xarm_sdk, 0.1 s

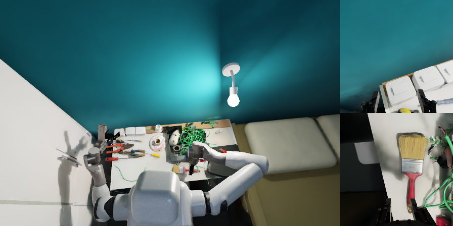R 193 -189 75, -26 4 -97, 96 -12 -26, 36. L 474 346 135, 79 -20 -58, -25 -97 -1, 70. Camera 8 -46 1265, 47 -2 -88, -4 -100 0
right.set_servo_cartesian([193.0, -188.6, 74.6, -165.1, -0.3, 82.6])
right.set_gripper_position(433)
left.set_servo_cartesian([473.9, 346.0, 135.2, -179.4, -54.7, -15.0])
left.set_gripper_position(850)

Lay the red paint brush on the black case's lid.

right.set_servo_cartesian([193.5, -188.1, 73.9, -165.3, -0.3, 82.7])
right.set_gripper_position(445)
